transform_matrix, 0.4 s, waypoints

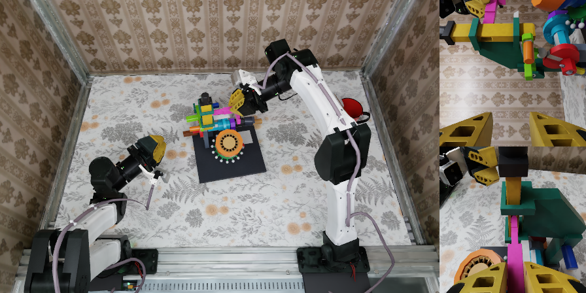R 373 -23 261, -16 86 -49, 98 19 1, 11. L 291 184 207, 71 -71 2, 1 -2 -100, 26. Camera -161 0 965, 50 2 -87, 0 -100 -2
right matrix: -0.098 0.982 -0.162 0.373 0.478 0.189 0.858 -0.023 0.873 0.006 -0.488 0.261; gripper: 0.011
left matrix: -0.707 0.015 0.707 0.291 -0.707 -0.016 -0.707 0.184 0.001 -1.000 0.022 0.207; gripper: 0.026

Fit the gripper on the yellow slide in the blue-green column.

right matrix: -0.090 0.983 -0.157 0.372 0.492 0.181 0.851 -0.021 0.866 0.000 -0.500 0.260; gripper: 0.000
left matrix: -0.707 0.015 0.707 0.292 -0.707 -0.016 -0.707 0.184 0.001 -1.000 0.022 0.207
